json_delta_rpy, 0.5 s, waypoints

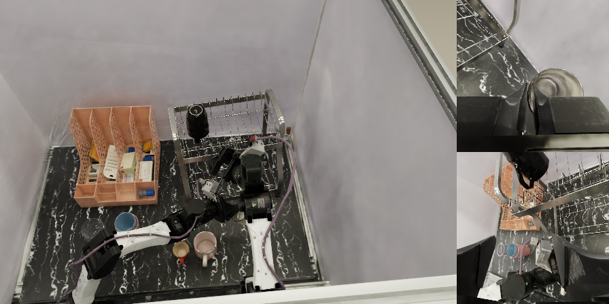R 318 -216 439, 88 34 -32, 8 -78 -62, 89. L 274 -262 213, 51 -84 -17, -61 -50 61, 6. Camera -320 -183 1419, 57 -5 -82, -8 -100 0

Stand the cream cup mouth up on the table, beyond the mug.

{"right": {"position": {"x": 139.4, "y": 28.4, "z": 1.1}, "rotation": {"roll": -33.9, "pitch": -14.6, "yaw": 21.1}}, "left": {"position": {"x": -27.0, "y": -59.4, "z": -62.4}, "rotation": {"roll": 33.8, "pitch": -8.4, "yaw": -10.5}, "grip": 0.00}}
